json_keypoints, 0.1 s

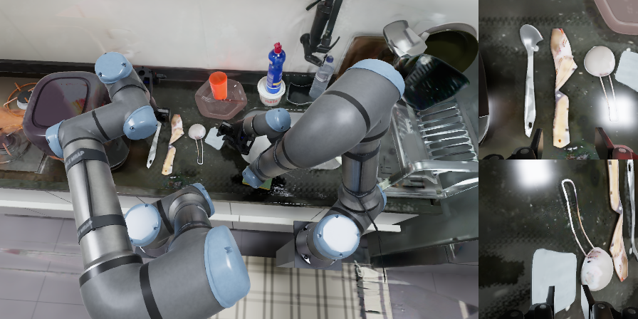R 394 90 57, 17 66 -73, 19 70 68, 28. L 335 297 236, 15 0 -99, -2 -100 0, 53. Camera -125 -11 1005, 40 2 -91, 6 -100 0
{"right": {"points": [373.7, 11.0, 144.1, 389.7, 73.4, 40.0, 399.1, 107.4, 73.1]}, "left": {"points": [316.6, 297.6, 354.2, 334.0, 260.5, 235.7, 335.3, 333.5, 235.5]}}

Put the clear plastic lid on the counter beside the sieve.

{"right": {"points": [369.3, -5.7, 133.2, 385.5, 56.7, 29.2, 394.9, 90.7, 62.3]}, "left": {"points": [316.6, 297.6, 354.3, 334.0, 260.3, 235.7, 335.3, 333.8, 235.6]}}
